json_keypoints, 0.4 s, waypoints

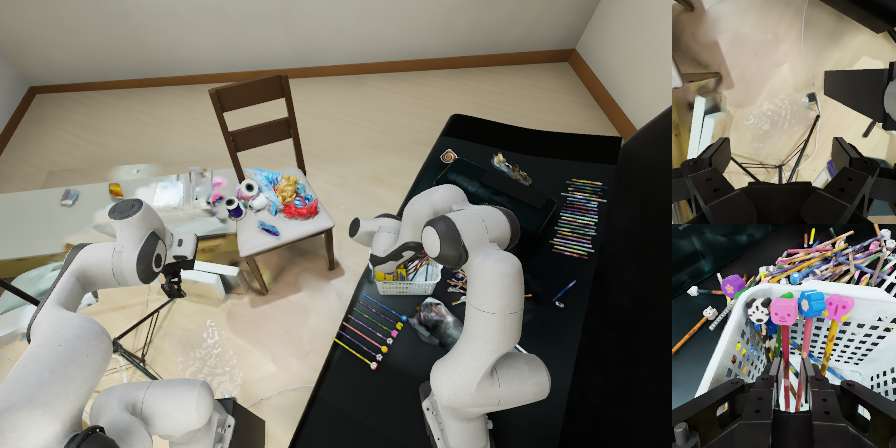R 519 -360 128, 3 -73 -68, -100 -4 0, 18. L 327 368 432, -2 -1 -100, -100 1 2, 85. Camera -155 -43 1369, 56 -2 -83, -7 -100 -3
{"right": {"points": [515.5, -272.5, 210.2, 537.8, -359.2, 128.1, 500.1, -360.7, 128.2]}, "left": {"points": [328.9, 369.9, 551.5, 274.1, 368.9, 432.5, 379.1, 367.6, 430.6]}}

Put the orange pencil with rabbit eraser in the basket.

{"right": {"points": [516.8, -257.3, 245.0, 539.1, -343.5, 162.3, 501.4, -344.9, 162.2]}}
